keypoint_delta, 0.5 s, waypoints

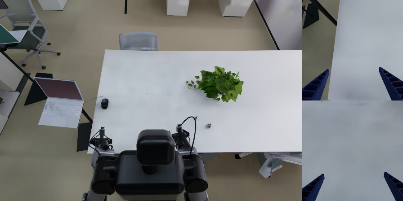R 208 1274 437, -14 59 80, 99 1 17, 103. L -388 1264 372, -33 71 62, 94 33 11, 91. Camera 1379, 1 87 49, 100 -1 0

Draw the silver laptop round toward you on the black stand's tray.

L429509485429493499468454485
